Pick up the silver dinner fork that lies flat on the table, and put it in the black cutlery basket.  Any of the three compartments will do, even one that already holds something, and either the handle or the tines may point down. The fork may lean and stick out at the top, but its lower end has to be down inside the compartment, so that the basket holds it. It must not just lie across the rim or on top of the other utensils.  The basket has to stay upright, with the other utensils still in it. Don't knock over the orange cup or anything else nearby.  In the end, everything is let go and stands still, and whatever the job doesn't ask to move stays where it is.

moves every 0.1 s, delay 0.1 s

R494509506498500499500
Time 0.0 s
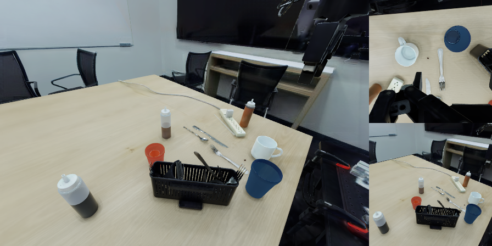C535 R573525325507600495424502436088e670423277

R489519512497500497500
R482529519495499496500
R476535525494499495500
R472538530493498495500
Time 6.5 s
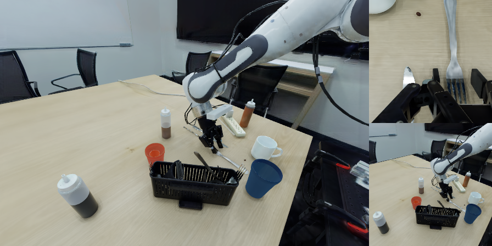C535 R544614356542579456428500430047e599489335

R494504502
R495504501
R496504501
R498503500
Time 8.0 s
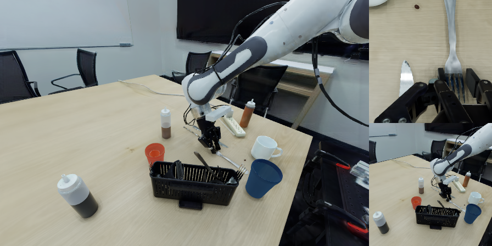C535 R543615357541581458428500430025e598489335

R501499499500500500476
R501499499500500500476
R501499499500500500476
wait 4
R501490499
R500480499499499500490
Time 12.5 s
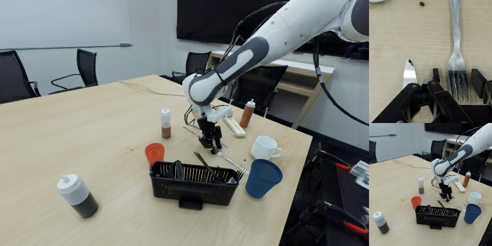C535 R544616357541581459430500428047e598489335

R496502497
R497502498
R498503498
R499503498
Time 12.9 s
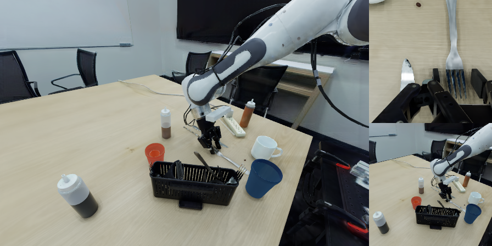C535 R543616357542581458429500429047e598490335

R499503499
R499502499
R499502499
R499503499
R500503499
R500502499
R500502499
R500503499
R501502498
R502501497
R502501497
R502501497
R502501497
R502501497
R502501497
R502501497
R502501497
R502501497
R502501497
R502501497
R502501497
R502501497
R502501497
R502495497
R502489497
R502489497
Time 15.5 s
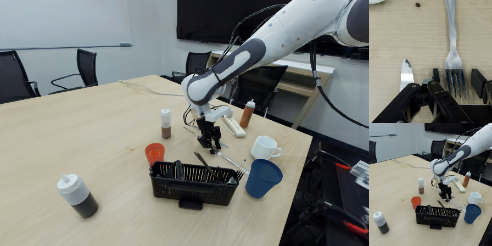C535 R542616357541580457429499430047e598491335

R503489498
R504489500
R505489501
R505489502
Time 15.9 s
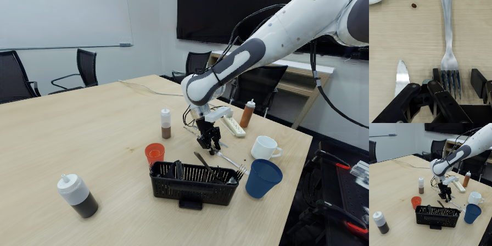C535 R542616356541580457429499430047e598490334

R505489502
R505489502
R505490502
R505492501
R504496501
R503499500
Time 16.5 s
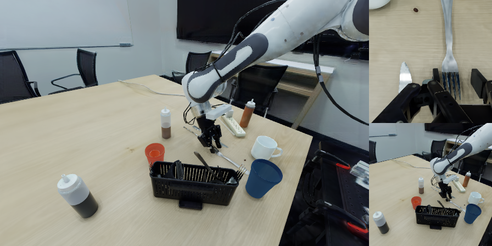C535 R543613356541581457429499430047e598488334

R502502500
R500503500
R499502501
R499501502
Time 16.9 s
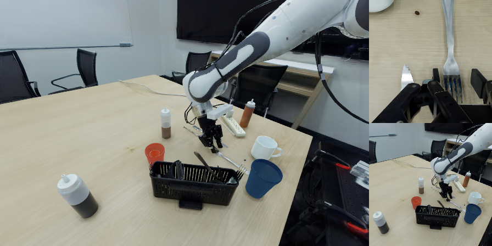C535 R544613356541581457429499430047e598486334

R499501502
R499501502
R499501502
R498501501
R498501501
R498501501
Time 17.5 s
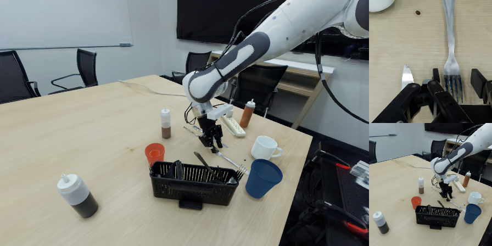C535 R544613356541581458429499429047e598486334

R498501501
R498501501
R499504501
R500507499
R501508499
R501510499
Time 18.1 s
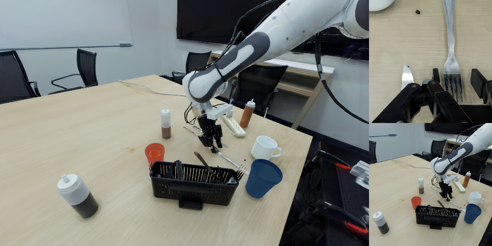C535 R543613356541581458429499430047e598487335

R500510499
R500508500
R499506500
R499504500
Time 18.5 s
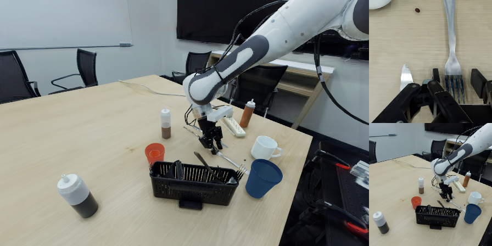C535 R544615356541581458429499430047e598488335

R499503500
R499502500
R499502500
R499502500
R499502500
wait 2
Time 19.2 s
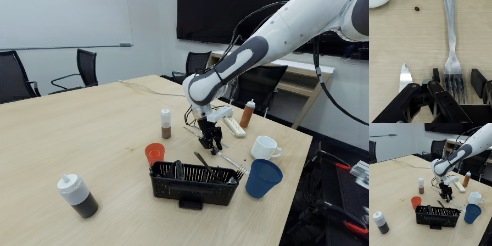C535 R544616356541581458429499430047e598488335

hold
hold
hold
R500500500500500500460
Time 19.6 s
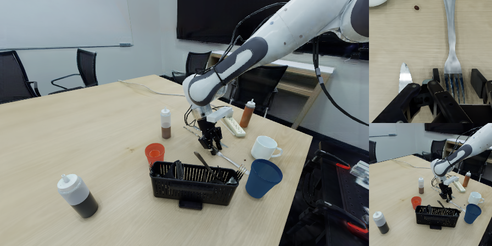C535 R543616356541581458429499430047e598489335

R501500500500500500460
R501500500500500500460
R501501498500500500467
R501500498500500500476
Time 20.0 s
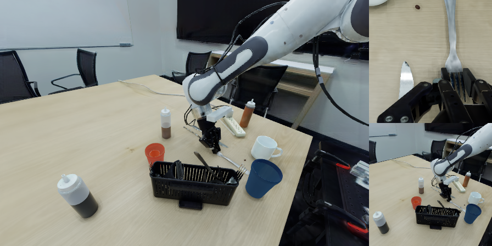C535 R543616356541581458429499429024e598489335

R501500498500500500476
R501500498500500500476
R501500498
R501500498
R501500498
R501500498
R501500498
R501500498
R501500498
R501500498
R501500498
R501500498
R502500498
R502500499
hold
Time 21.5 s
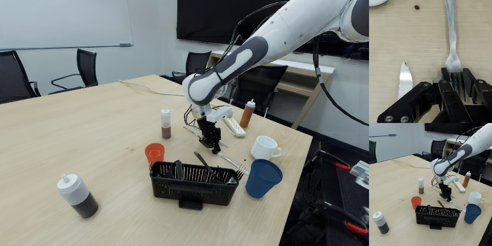C535 R543616356541581458429499429024e598488335

hold
hold
hold
hold
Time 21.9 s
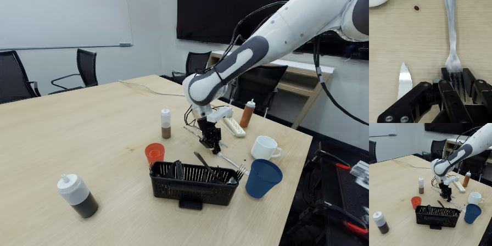C535 R543616356541581458429499429024e598488335

R501497501
R501493501
R501493501
R500493502
R499493502
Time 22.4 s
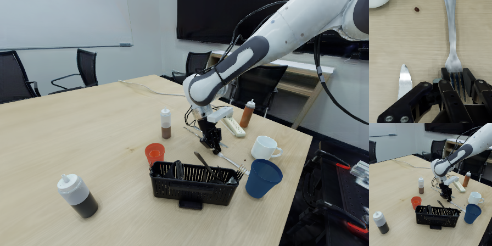C535 R544616355541581458429499429024e598488335

R499493503
R498493503
R498493503
R498493503
R499494502
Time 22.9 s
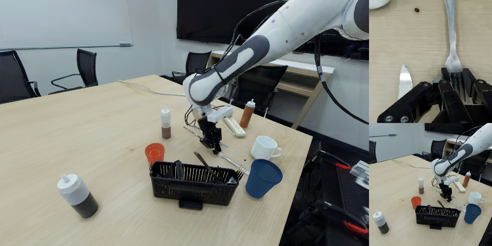C535 R544615355541581458429499429024e598487335

R500496502
R501498501
R502500500
R502500499
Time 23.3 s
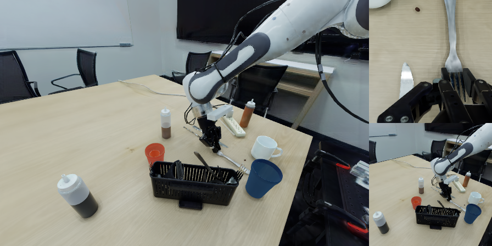C535 R543614356541582459429499429024e599486334

R501500498
hold
hold
hold
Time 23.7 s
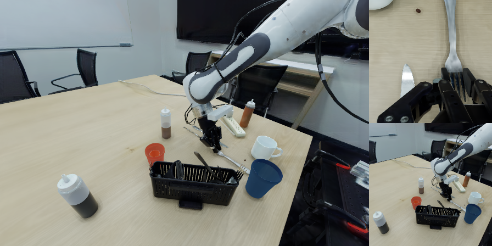C535 R544614356541581458429500429024e599486334

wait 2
R499491500
R499481500
R498462498499495503490
R497446497498490507490
R497440494497484511490
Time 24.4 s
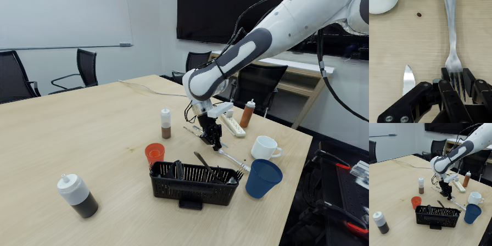C535 R543607356541582459431498428024e600481334

R499439493497480513490
R503442492497477514490
R505447493497475515490
R504452494498475516490
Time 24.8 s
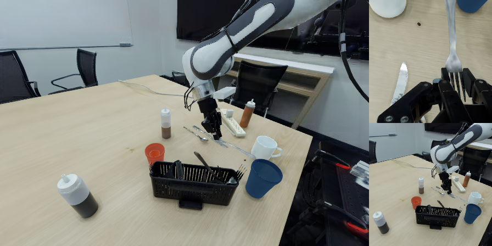C535 R540589354538585462446487417024e604468330

R502456495498475517490
R500460495498475517490
R499463494499474517490
R497467493499474517490
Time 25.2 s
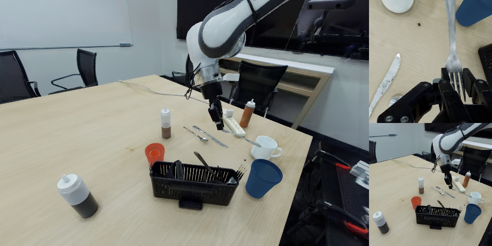C535 R539575351532588466468476408024e610456327

R495469492499474517490
R493472491499475518490
R492473492499475518490
R491475491499475518490
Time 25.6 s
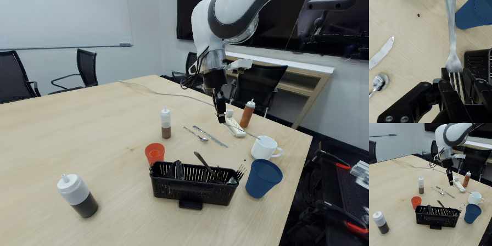C535 R536565347525592471497470405024e617447323

R490476490499475518490
R488477488499475518490
R486477487498476518490
R485478485497476519490
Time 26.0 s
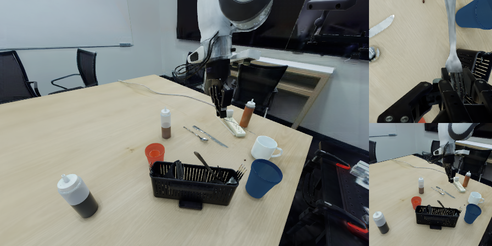C535 R534559343519595474521470407024e621442320

R484479485497476519490
R484480485497477519490
R483480485497477519490
R483481485497477519490
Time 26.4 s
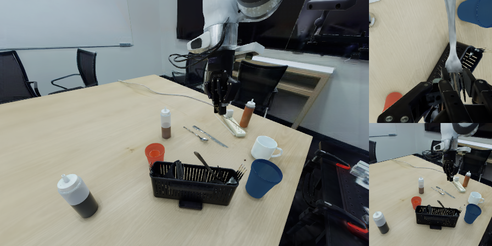C535 R529552337509596473548472417024e625438317

R482481485497476519490
R482481485497476519490
R481481485497476519490
R481480485497477520490
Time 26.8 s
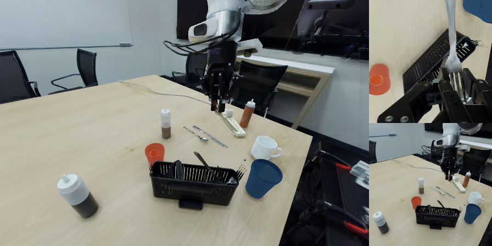C535 R525548332503595470567476430024e627436315

R480480485497477520490
R480480485497477520490
R480480486498477520490
R480480486498477520490
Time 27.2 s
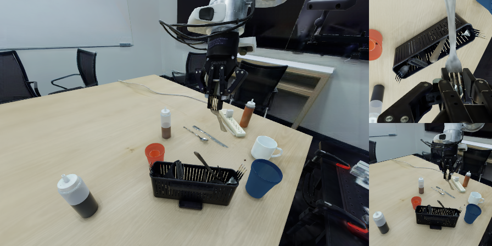C535 R521543326495594465584485448024e629435314

R480479486498477520490
R484484491499484515490
R488489497500490511490
R491493502500495508490
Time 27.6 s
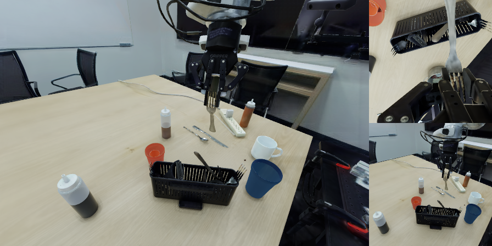C535 R518539322490592462593495464024e630434313

R492495504500497507490
R492495504501498506490
R492495504501498506490
R494496502501499504490
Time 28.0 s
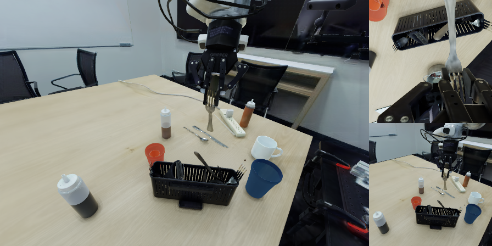C535 R517539323488592462594498466024e631434313

R496497501
R498498501
hold
hold
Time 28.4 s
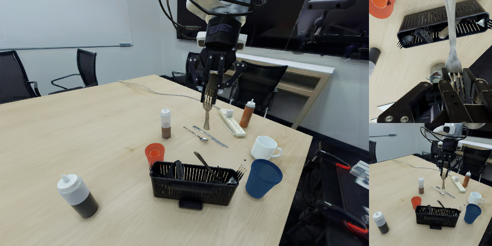C535 R516538323486591462594500466024e631433313

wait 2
R498497492497498501490
R495493484494496502490
R492487472489492502490
R491483464485489502490
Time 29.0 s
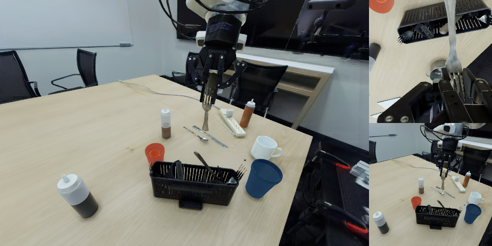C535 R515537319485590458595501469024e631433313

R492484470486490501490
R488482469484489502490
R486481466482488502490
R487485473484490502490
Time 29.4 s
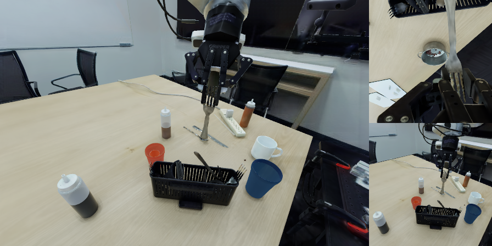C535 R514532308488583446598500478024e630434314

R486496475484490502490
R487507476483489502490
R489522484486492501490
R490533493489494500490
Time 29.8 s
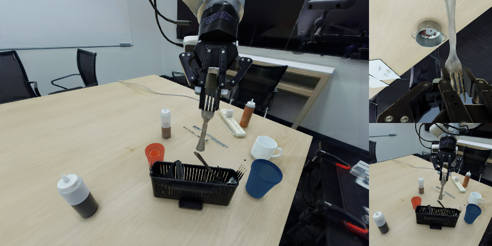C535 R512533301491576436599501487024e627438319

R491540501493497499490
R490543505496498500490
R491546508
R492548509
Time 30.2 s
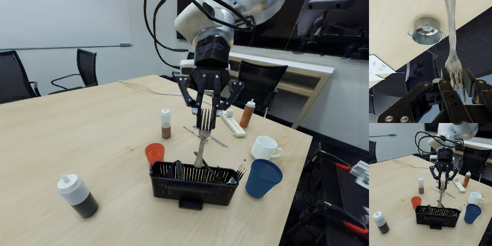C535 R511543301491572431599501488024e623444325

R494552508
R495554508501498499490
R496554508501497498490
R496551507501497498490
